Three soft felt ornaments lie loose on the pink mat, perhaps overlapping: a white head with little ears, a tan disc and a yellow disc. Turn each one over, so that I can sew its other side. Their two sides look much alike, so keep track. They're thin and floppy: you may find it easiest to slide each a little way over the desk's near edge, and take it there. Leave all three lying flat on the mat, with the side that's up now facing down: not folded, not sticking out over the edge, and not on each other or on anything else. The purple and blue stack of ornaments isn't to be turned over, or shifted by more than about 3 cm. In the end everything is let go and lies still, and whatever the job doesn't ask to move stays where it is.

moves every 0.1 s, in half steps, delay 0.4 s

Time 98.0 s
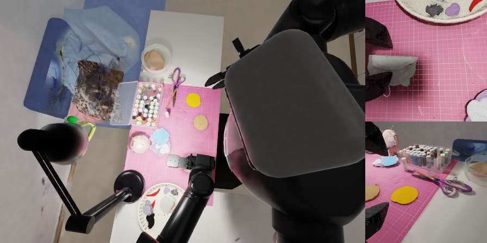C579 R528695328423558474555582519085e632589343 L515719229497598479516521596044e487611175

L500498498
L498496490
L497496482
L494492479e494474491
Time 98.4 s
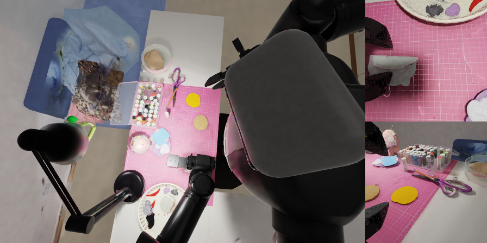C579 R528695328423558474555582519085e632589343 L515719229497598479516521596044e487610175

L495486481e491470493
L493482481
L497480480
L496482476
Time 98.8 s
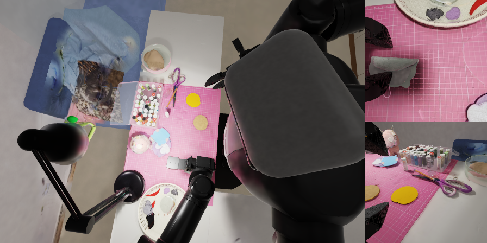C579 R528695328423558474555582519085e632589343 L515718226497598479516521596044e487609174

L494486475
L493492473
L493498473e503476483
L496500476e500480490
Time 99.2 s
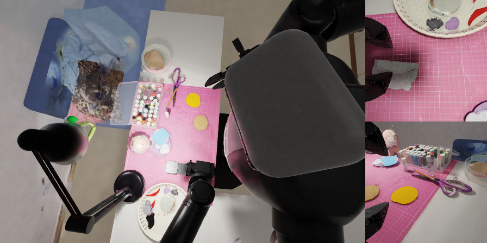C579 R528695328423558474555582519085e632589343 L514715222497598479516521596044e487604171

L496500478
L497500484
L498500488
L496502490
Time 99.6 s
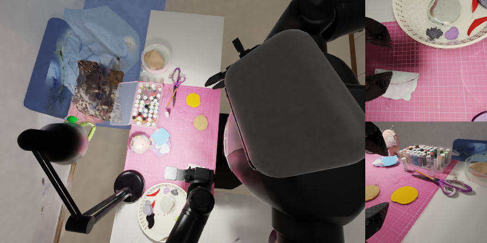C579 R528695328423558474555582519085e632589343 L513713217497598479516521596044e488600167

L496502490
L496500488
L496500488
L497500494
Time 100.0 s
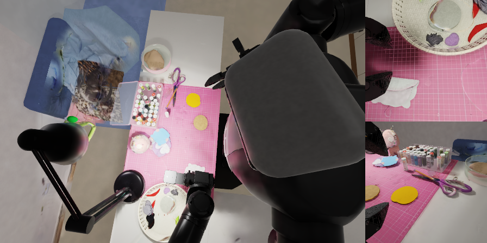C579 R528695328423558474555582519085e632589343 L512714214497598479516521596044e488598165

hold
hold
hold
L503498516484498503500
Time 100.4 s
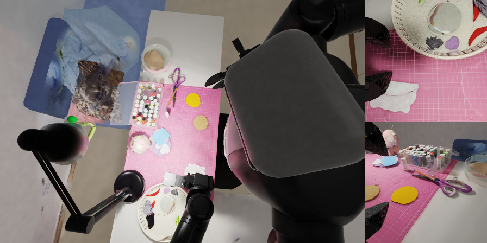C579 R528695328423558474555582519085e632589343 L512714212497598479516521596044e489598165

L505496532470494505500
L513496553468496503500
L512496551468496503500e468544639
L506500537482498503500e476512603
L501500530485500505500
L502498522476496504500
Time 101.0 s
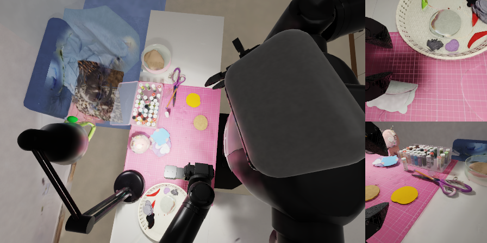C579 R528695328423558474555582519085e632589343 L512713214496593464512536592044e485603175

L505500530478496504500e498512589
L502500522490498502500e497496565
L497502517496502503500
L500504510
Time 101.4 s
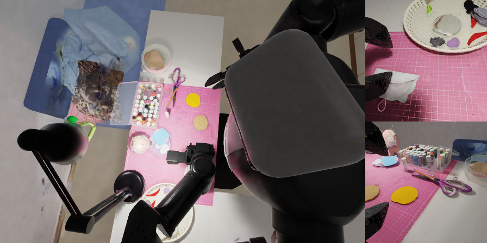C579 R528695328423558474555582519085e632589343 L514712220495585448509552585044e481608195

L504506512496500501500
L504506510496498501500
L502506512496498501500
L502504512
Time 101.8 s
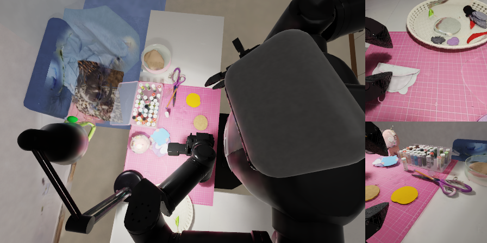C579 R528695328423558474555582519085e632589343 L514713224495581442507559581044e481609207

L502504512
L503502506
hold
hold
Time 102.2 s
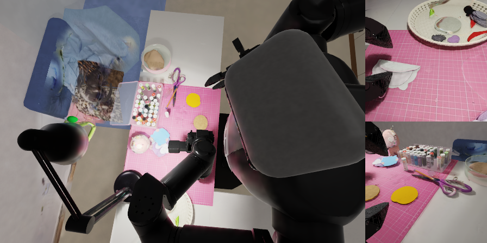C579 R528695328423558474555582519085e632589343 L515714226495580440506561579044e482611209

hold
L502502498
L501504494
L500504490
L499506492
L499506494
L499508496
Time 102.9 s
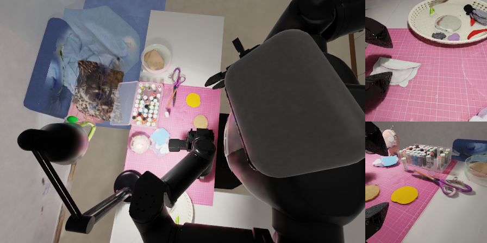C579 R528695328423558474555582519085e632589343 L515714227495579439506561579044e482612210

L499508496
L500508498
L500506498
L500506498
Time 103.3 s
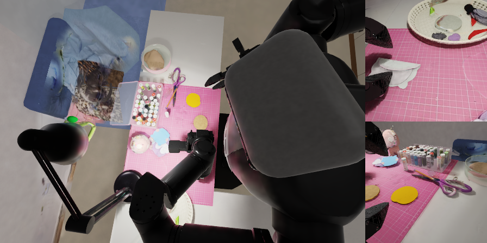C579 R528695328423558474555582519085e632589343 L515715225495579439506561579044e482612210

L500500500
hold
hold
hold
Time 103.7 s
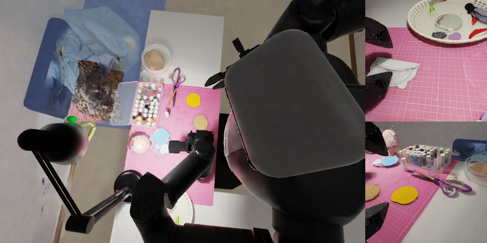C579 R528695328423558474555582519085e632589343 L515716225495579439506561579044e482613210

L499500496
L499500494
L498500490
L498500490
L498496488
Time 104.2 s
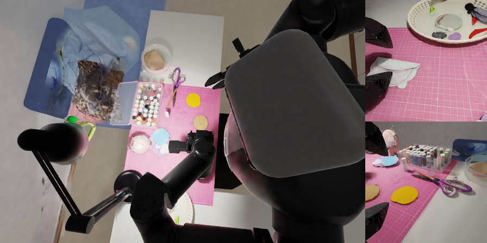C579 R528695328423558474555582519085e632589343 L515716225495579439506561579044e482612209

L496494488
L496492490
L497490492
L499494494
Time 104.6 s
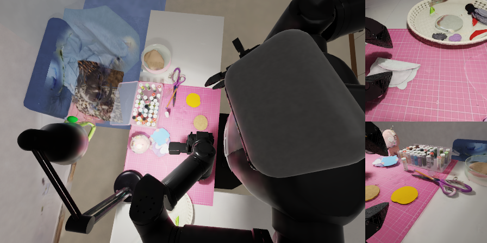C579 R528695328423558474555582519085e632589343 L515716223495579439506561579044e482612208

L497498496
hold
hold
hold
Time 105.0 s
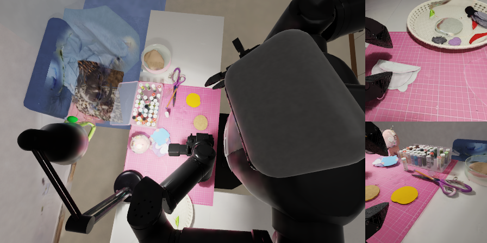C579 R528695328423558474555582519085e632589343 L515714222495580440506561579044e481611207

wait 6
L499502504512504502505
L495506509525510506505
L497504507529512505509
L499504506529512503507
L497504505529512505510e494474475
L499504504529510505507e495478472
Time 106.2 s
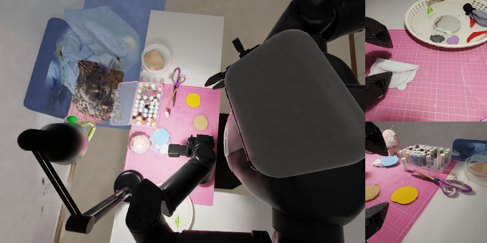C579 R528695328423558474555582519085e632589343 L513715223492583445507555583046e481609205

L500504502527512506510
L500504500527512506507
L500504498529512503510
L500506498529510503507e512500435
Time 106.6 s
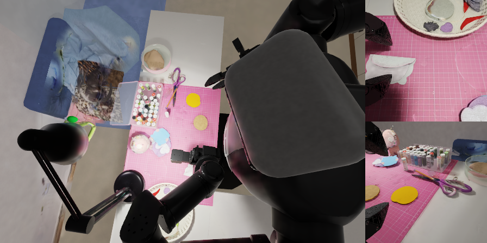C579 R528695328423558474555582519085e632589343 L512716226484593467513535593056e480605199

L499508494523508504505e516510435
L507512491519506503500
L503512495519506503500
L503508493508504501500
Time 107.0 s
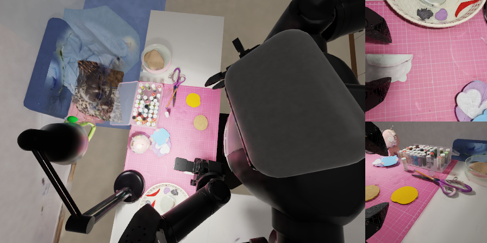C579 R528695328423558474555582519085e632589343 L511717229477597494522511597068e480603190

L501504492e507506483
Le506506487
hold
hold
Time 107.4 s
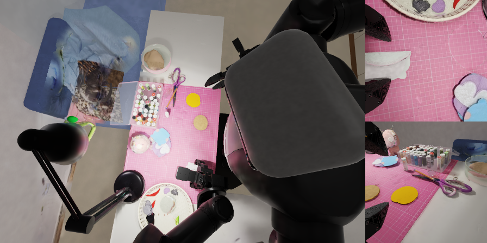C579 R528695328423558474555582519085e632589343 L511718229475597506526500597069e482603182

hold
hold
hold
hold
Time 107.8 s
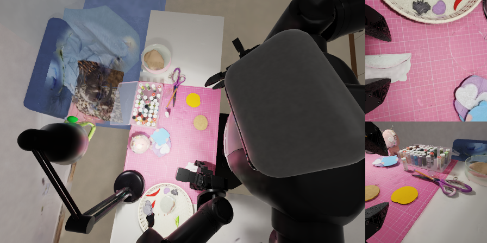C579 R528695328423558474555582519085e632589343 L511719228475597506526501597069e483604180

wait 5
L501502504500494500500
L502502510500490500500
L504502512500490500500
L502500510502494500500e513518482
L501502508e513516480
L499504508
L500502512
L502502510
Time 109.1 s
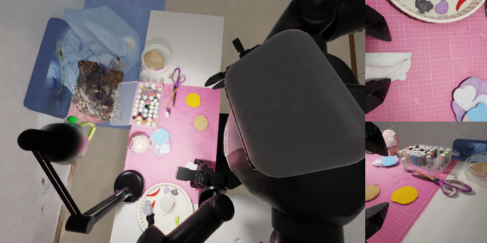C579 R528695328423558474555582519085e632589343 L511719230475597505521500598069e484606181

L501506504
L500510500e509514490
L500510500e510514486
L500510498
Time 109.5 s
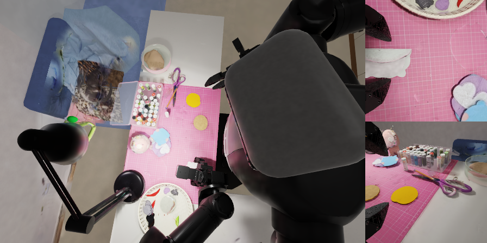C579 R528695328423558474555582519085e632589343 L511719232475597505520500598069e485608179

L500508500
L500510500
L500510500
L500500500
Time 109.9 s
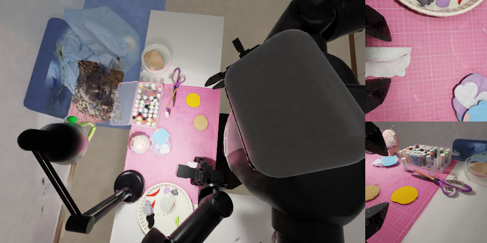C579 R528695328423558474555582519085e632589343 L511721232475597505520500598069e486610178

L500500500
hold
hold
L500498500500500500491
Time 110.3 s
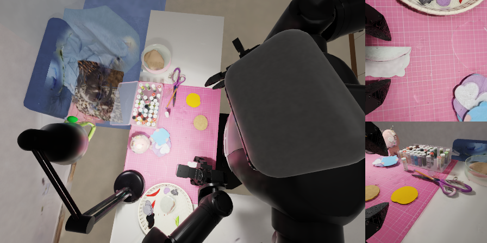C579 R528695328423558474555582519085e632589343 L511722232475597505520500598072e486611178

L500496500500500500491
L506496509500516500492
L511498516500530500500
L513500520500536500500e490484512
L513500518500538500500e491484508
L513500516500536500500
